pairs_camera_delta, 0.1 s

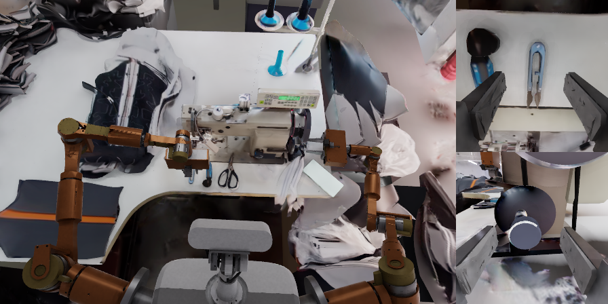R 352 -28 1317, -99 -9 6, 11 -90 42, 46. L -151 77 1231, -2 46 89, -100 -1 -1, 42. Camera 1235, 2 -42 -91

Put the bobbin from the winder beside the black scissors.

R: position x=-3 y=+0 z=+0 rotation rx=-0.3 ry=+0.1 rz=-0.2 grip=-1 | L: position x=+3 y=+0 z=+1 rotation rx=+0.1 ry=-0.1 rz=-0.1 grip=+1
